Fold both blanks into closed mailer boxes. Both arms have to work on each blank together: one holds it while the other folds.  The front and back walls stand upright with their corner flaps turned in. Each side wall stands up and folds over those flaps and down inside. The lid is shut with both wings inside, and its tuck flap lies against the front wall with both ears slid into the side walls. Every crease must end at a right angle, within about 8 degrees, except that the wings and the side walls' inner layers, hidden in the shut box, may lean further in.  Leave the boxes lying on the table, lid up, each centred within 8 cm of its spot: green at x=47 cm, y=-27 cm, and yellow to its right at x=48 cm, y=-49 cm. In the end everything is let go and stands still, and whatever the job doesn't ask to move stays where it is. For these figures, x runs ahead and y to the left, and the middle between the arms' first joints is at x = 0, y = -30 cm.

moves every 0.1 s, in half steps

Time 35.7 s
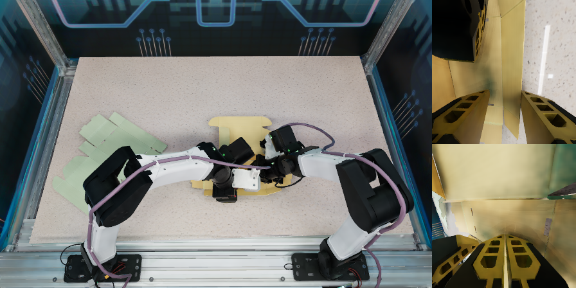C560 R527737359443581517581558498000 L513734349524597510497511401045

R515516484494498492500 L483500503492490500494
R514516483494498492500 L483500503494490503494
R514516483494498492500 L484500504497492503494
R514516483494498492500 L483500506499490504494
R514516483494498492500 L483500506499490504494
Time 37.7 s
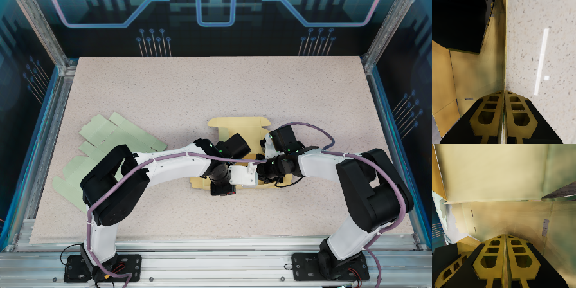C560 R527737360443580518581558499000 L512733350524597509502508400001

R515516479491498492500 L500506494
R515514479491498492500 L499506493
R514514477491498492500 L499506493
R513514479490500493500 L499506493499504501507
R513514479489500492500 L499506493
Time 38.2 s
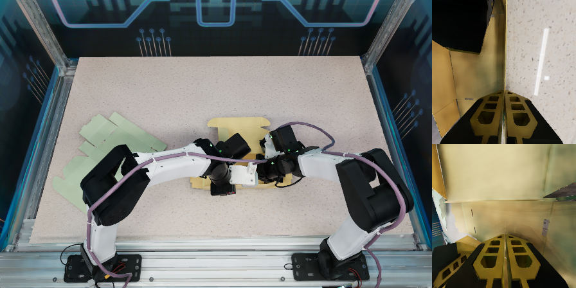C560 R527737360443580518582558501000 L512733350524597509502508400001

R514514477489500492500 L499506493
R514514480489500492500 L497506494
R515514479489500492500 L497506494
R515514479489500492500 L497506494
R513514479489500492500 L497506494
R513514479489500492500 L497506494
R514514477489500492500 L497506494
R515514479489502492500 L497504494
R514514480489502492500 L497504494
R515514479489502492500 L497506494
R515514479489502492500 L499504496
R507514487490500502500 L500502497
R500514494489500511500 L501500501500500500500
R497514494489500511500 L501500501492500500500
R497514492490500510500 L501500504483500500500
R498514490493500504500 L503500503484500499500
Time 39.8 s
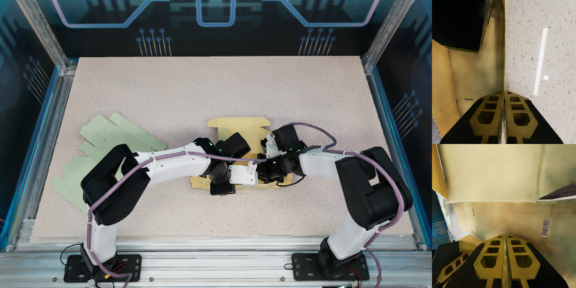C560 R527737360439578516579561499000 L512733350525597508502507400001

R501514493 L503500503486500500500
R501514493 L503500503492500500514
R501514493494500500500 L503500503493500501514
R501514493494500500500 L506496500494500500509
R500514492494500500500 L521486496497504494500
